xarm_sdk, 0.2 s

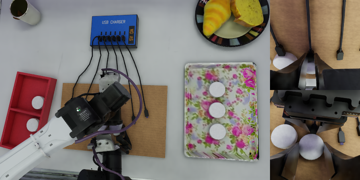R 242 -10 25, 91 15 -38, 17 -99 2, 48. L 286 -9 26, 17 1 -99, 2 -100 -1, 12. Camera 300 -206 705, 11 19 -98, 2 -98 -19
right.set_servo_cartesian([242.2, -10.2, 25.1, 177.3, -67.5, 12.2])
right.set_gripper_position(467)
left.set_servo_cartesian([285.9, -9.1, 26.0, -179.4, -9.9, 1.3])
left.set_gripper_position(112)

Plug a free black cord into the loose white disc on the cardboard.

right.set_servo_cartesian([241.8, -11.5, 24.1, 176.6, -67.3, 13.0])
right.set_gripper_position(345)
left.set_servo_cartesian([289.9, -10.1, 24.8, -179.6, -10.7, 1.4])
left.set_gripper_position(0)
